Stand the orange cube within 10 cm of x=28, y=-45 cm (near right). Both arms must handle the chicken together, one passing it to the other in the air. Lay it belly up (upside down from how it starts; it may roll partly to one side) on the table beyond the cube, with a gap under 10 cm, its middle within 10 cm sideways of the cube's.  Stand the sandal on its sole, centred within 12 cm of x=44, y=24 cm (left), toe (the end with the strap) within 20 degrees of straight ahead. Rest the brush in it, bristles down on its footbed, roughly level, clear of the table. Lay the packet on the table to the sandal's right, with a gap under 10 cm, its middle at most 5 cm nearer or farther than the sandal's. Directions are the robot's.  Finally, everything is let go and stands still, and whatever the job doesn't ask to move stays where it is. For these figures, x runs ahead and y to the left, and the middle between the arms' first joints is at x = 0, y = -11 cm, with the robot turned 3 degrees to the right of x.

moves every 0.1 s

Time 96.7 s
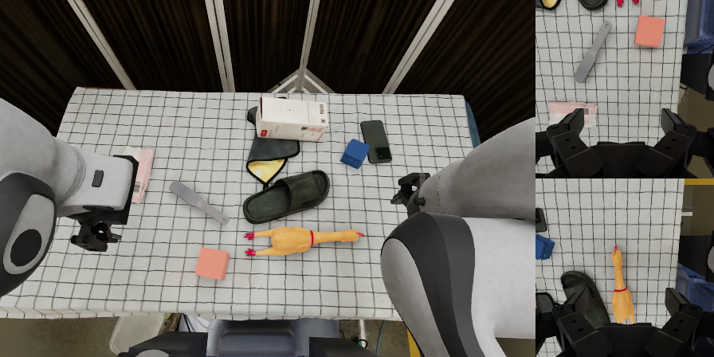C569 R561632277503600503495503400085e555550156 L436632284499600503496503400085e431549164

R485506498 L492510512500490500500
R469513496500502500500 L484521523500481500500
R449521494 L475535538499473500500
R442524494500503500500 L472539545499467499500
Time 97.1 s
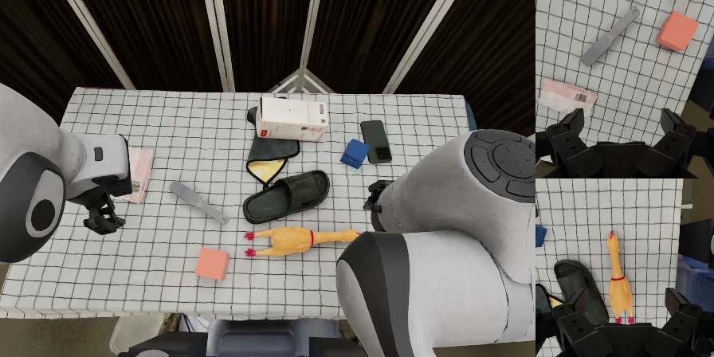C569 R546638275502600502493503400085e555550156 L428642295498600502529502404085e433545178

R439525494500504501500 L471540548499466499500
R439525495499503500500 L471541547499466500500
R440526495499503500500 L473544545499466500500
R440526494499503500500 L473548544500467500500
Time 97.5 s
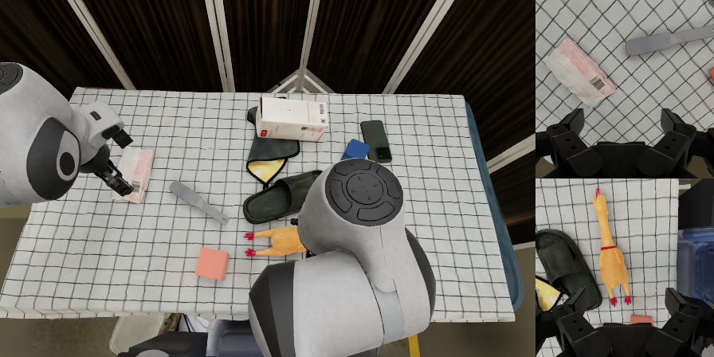C569 R520649273502600501488501401085e554547163 L416660314499600500574501433085e431543209

R441528495500503501500 L473552541500469500500
R442530495500503501500 L475554539500471500500
R443533495500503500500 L477554538500473500500
R444535495499503500500 L476555537500474500500
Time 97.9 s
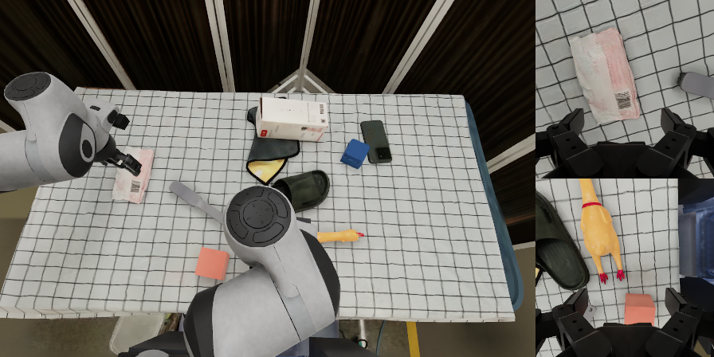C569 R496662270502600501484501401085e549543179 L405684329500600500596500471085e425550235

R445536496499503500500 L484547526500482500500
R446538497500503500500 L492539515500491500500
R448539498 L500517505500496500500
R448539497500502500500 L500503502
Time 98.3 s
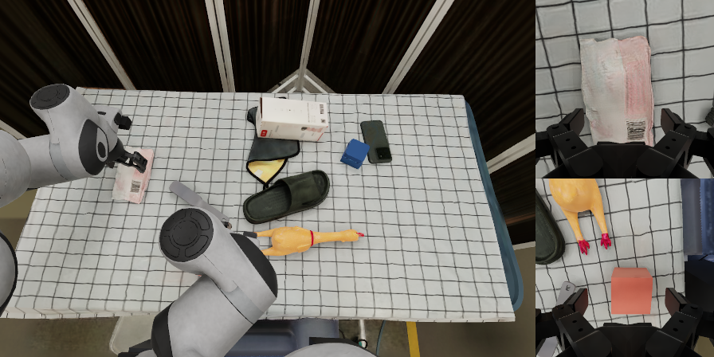C569 R473679268501600500480500402085e542544203 L402697335500600499599500484085e422559248

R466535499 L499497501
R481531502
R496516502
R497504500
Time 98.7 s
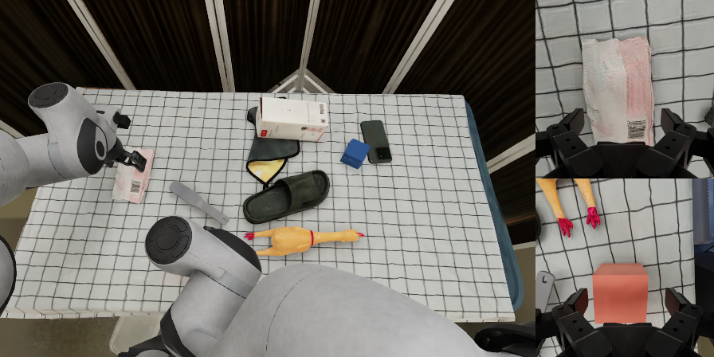C569 R466689268501600500479500402085e539548220 L402696335500600499599500484085e422558248

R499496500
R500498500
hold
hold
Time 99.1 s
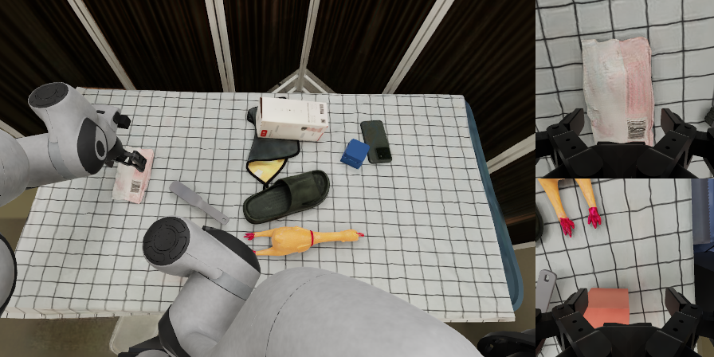C569 R466688268501600500479500402085e539548219 L401696335500600499599500484085e422558248

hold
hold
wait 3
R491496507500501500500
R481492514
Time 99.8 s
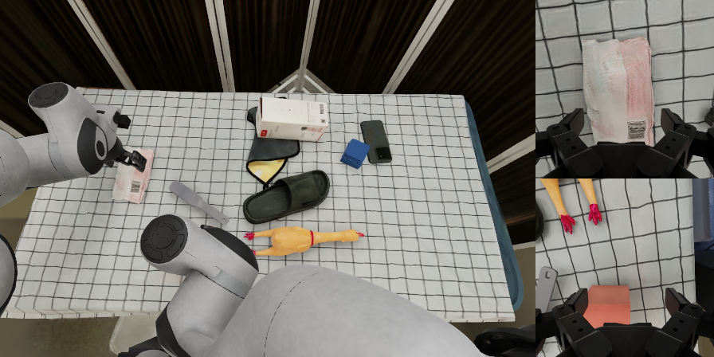C569 R464687270501600500479500402085e539549221 L401696335500600499599500484085e422558248

R470493523
R466496527500501500500
R475509520
R487517511
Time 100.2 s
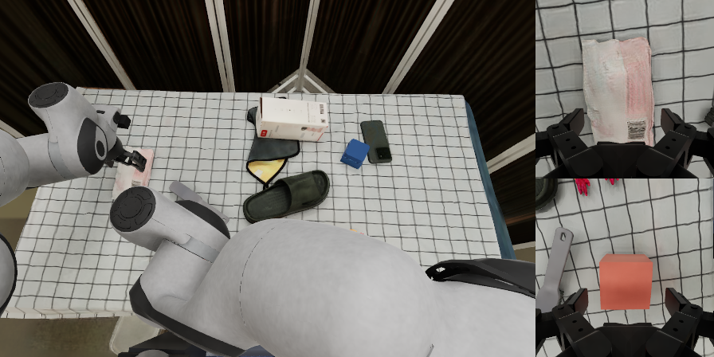C569 R453688279501600499478499402085e535554231 L401696335500600499599500484085e422558248

R498514502
R498503501
R500496502
R501497500
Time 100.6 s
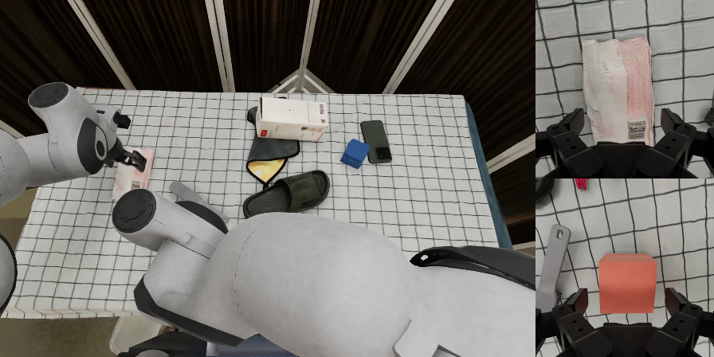C569 R452690279501600500478500402085e534556233 L401696335500600499599500484085e422559248

hold
hold
R500509500500501500500 L497511503
R500519500 L494522505
R500525500 L495529504
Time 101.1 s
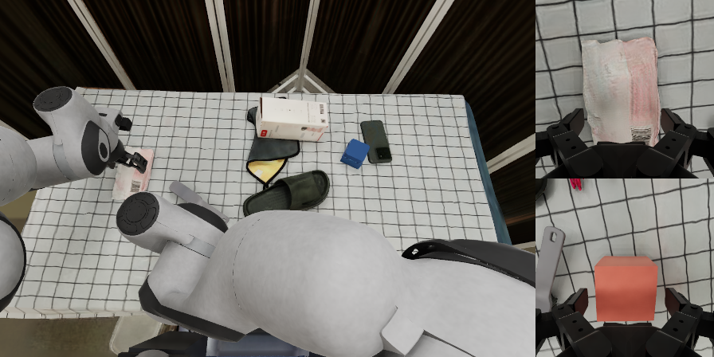C569 R452695278501600499477499403085e533557235 L400703336500600499599500484085e421561251

R500523501 L498526502
R499516503 L501517501
R498513502 L501514501
R498508501500501500460 L501508501500500499460
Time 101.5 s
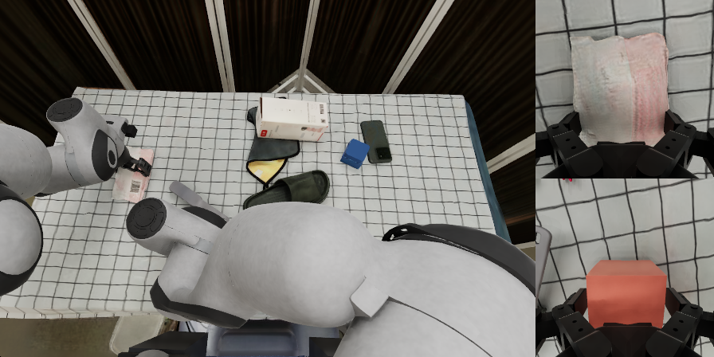C569 R452702278501600499477499403083e531561239 L400710336500600499599500484083e420566256

R499503501500501500460 L500503500500500499460
R500500502501500500460 L500499500500500500460
R500500501501500500460 L501502498500500500460
R500500501500500500460 L500488499500500500460
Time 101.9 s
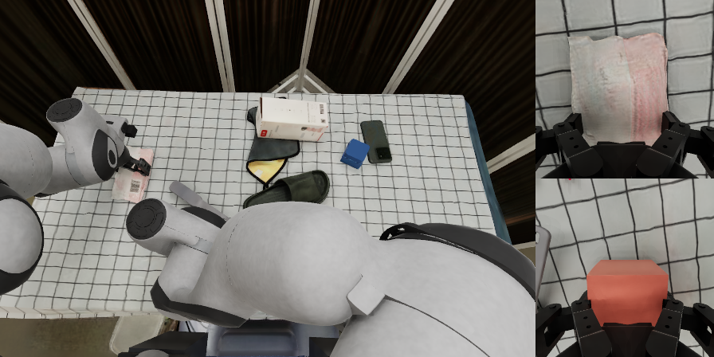C569 R452702279501600500476500403059e530561239 L400710336500600499599500484077e420565255

R500501501500500500460 L500474499500500500460
R500488500500500500460 L500462499
R500475500500500500460 L501461498
R501463499 L501481497
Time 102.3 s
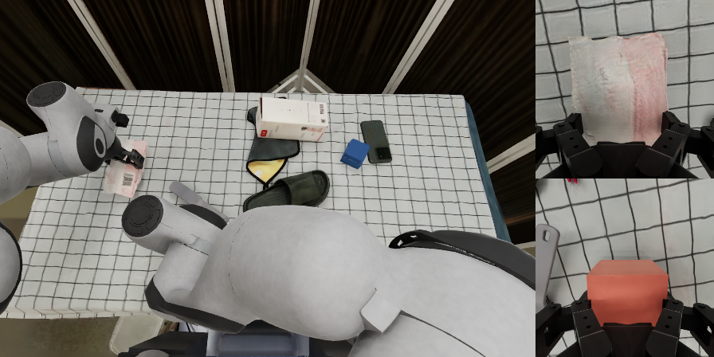C569 R452696279501600500476500403059e532559236 L400697337500600500599500484077e422560249

R502462499 L500496497
R501481498 L499503498
R501496499
R500504498 L500498501
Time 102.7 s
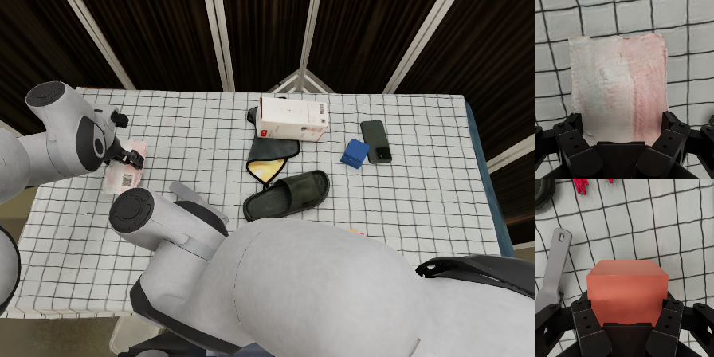C569 R452689279501600500476500403059e534554231 L400697336500600500599500484077e422559249

hold
R500498501
hold
hold
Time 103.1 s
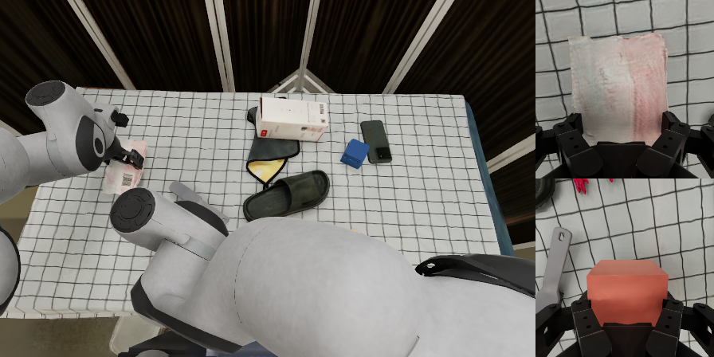C569 R452688279501600500476500403059e535554230 L400697336500600499599500484077e422558248

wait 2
R501483500 L508497485500499500490
R502466500 L517494471500498500490
R516448499500499499490 L528489453500496500490
R529444496 L532487446501495500490
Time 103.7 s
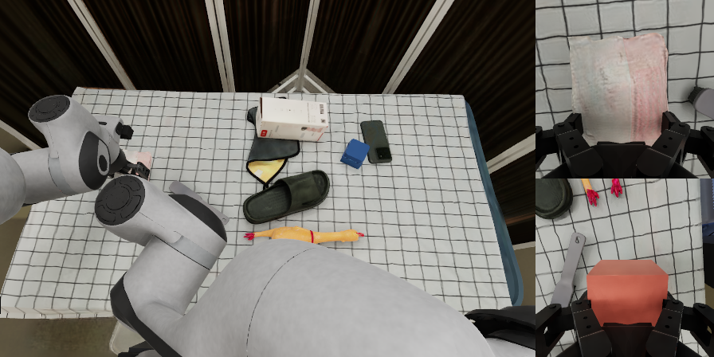C569 R456673279502600500477501403059e538549219 L408694322501600498599499489077e425553239

R550462496499498500490 L533495442501496500490
R561479496499497501490 L532503442501496501490
R567497495499497501490 L531517446501495501490
R565499496500497502490 L530524450501495500490
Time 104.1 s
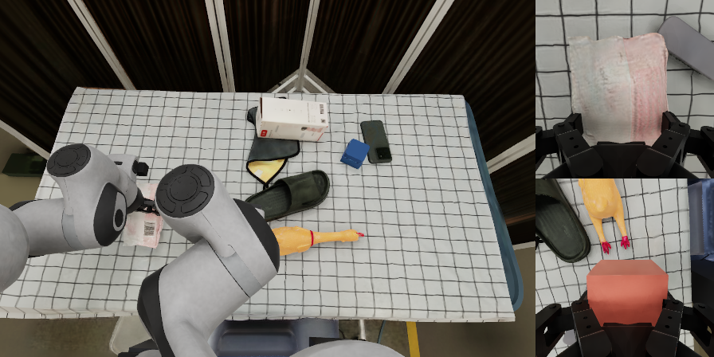C569 R482664277502600499481500402059e545543195 L421697298500600498600500495077e429546227

R564500496501497501490 L519529468
R566500497501496501490 L510529484
R566500497500496501490 L502523500
R565500497500497501490 L502518501
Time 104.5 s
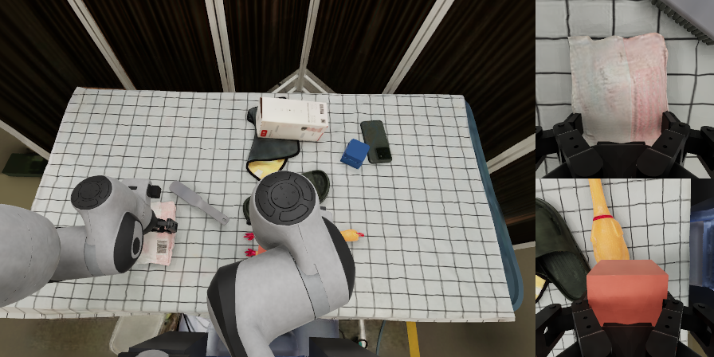C569 R510665276502600500486500401059e549543179 L425707290500600499600500497077e430549233

R565499497500497501490 L500507503
R565499497500497501490 L500504502
R566499497500497501490 L500502501501500500514
R567500498500497500490 L500502501500500500508
